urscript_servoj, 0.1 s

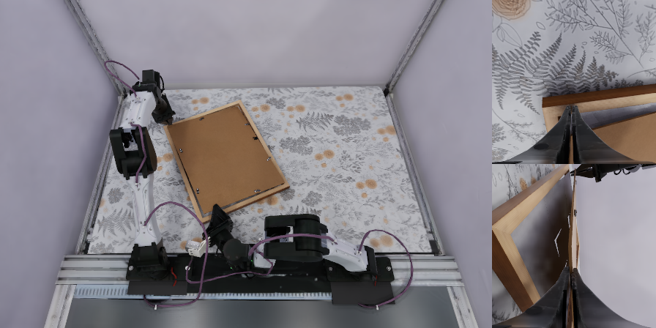R joints 86 134 52 80 49 -81, 175 141 65, 79 62 -5, 13 -9 99, 3. L joints 5 144 129 -51 1 -18, 553 347 37, 40 3 -91, 37 -92 14, 0. Camera -158 19 959, 49 2 -87, 1 -100 -2
servoj([1.4984, 2.3425, 0.9117, 1.4036, 0.8501, -1.4199]) # right
rq_move(246) # right
servoj([0.0921, 2.5046, 2.2442, -0.8858, 0.0141, -0.3208]) # left
rq_move(255) # left

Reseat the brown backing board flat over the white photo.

rq_move(255) # right
servoj([0.0790, 2.4960, 2.2731, -0.9133, 0.0173, -0.3559]) # left
